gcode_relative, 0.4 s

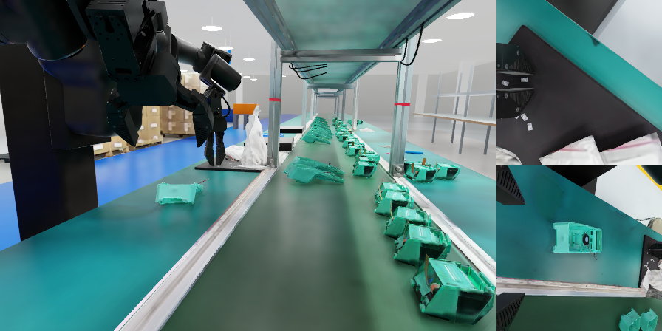R 290 -293 160, -14 63 -77, 98 21 -1, 108. L 163 332 19, 0 1 -100, 80 60 1, 18. Camera 560 -832 238, -22 96 -18, 97 23 0

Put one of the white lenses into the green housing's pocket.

T2 G91 G1 X0.4 Y-0.2 Z0.5 A0.0 B0.0 C0.0 S0.0
